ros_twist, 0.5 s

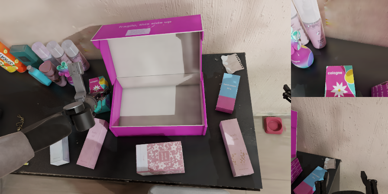R 468 -321 221, 93 25 -26, 27 -96 2, 70. L 534 362 57, 65 17 -74, 25 -97 0, 70. Camera 158 -18 838, 40 20 -89, 7 -98 -19

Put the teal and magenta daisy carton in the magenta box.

right_twist: {linear: {x: 0.000, y: 0.000, z: 0.000}, angular: {x: 0.00, y: 0.00, z: 0.00}}
right_gripper: {position: 0.070}
left_twist: {linear: {x: 0.000, y: 0.002, z: 0.014}, angular: {x: 0.00, y: -0.01, z: 0.00}}
left_gripper: {position: 0.056}
